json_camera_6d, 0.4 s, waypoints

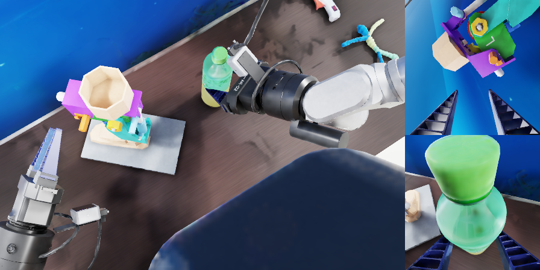R 32 -122 847, -71 -29 64, 57 -78 27, 62. L -246 -1 648, 29 -95 14, -52 -3 86, 53. Camera 878, 0 -29 -96
{"right": {"position": [0.032, -0.122, 0.847], "rotation": [-0.417, -0.556, -0.719, 0.567, -0.778, 0.271], "gripper": 0.062}, "left": {"position": [-0.246, -0.001, 0.648], "rotation": [0.806, 0.321, 0.497, -0.516, -0.028, 0.856], "gripper": 0.053}}

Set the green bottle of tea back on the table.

{"right": {"position": [0.033, -0.117, 0.855], "rotation": [-0.422, -0.559, -0.714, 0.564, -0.778, 0.276], "gripper": 0.021}, "left": {"position": [-0.246, -0.001, 0.648], "rotation": [0.806, 0.322, 0.497, -0.516, -0.029, 0.856], "gripper": 0.055}}
